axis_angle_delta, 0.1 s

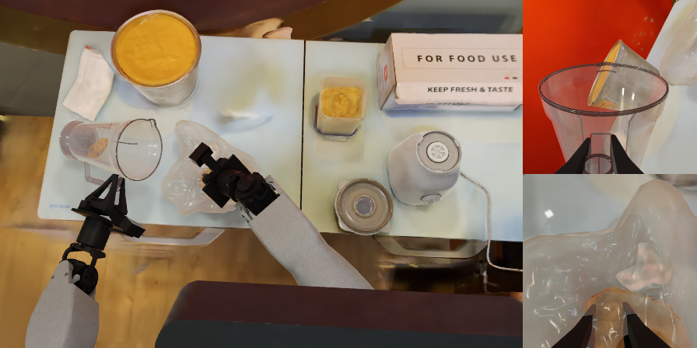R 456 174 83, 40 55 -73, 80 -60 -1, 21. L 405 356 174, 96 -26 -4, -15 -42 -89, 15. Camera 160 42 1150, 27 1 -96, 4 -100 0

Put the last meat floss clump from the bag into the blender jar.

right position: 0.2 3.4 4.7; rotation: 0.27 -0.46 0.85 10.6; gripper: 1.0
left position: 0.0 0.0 0.0; rotation: -0.68 0.71 0.18 0.1; gripper: 0.0
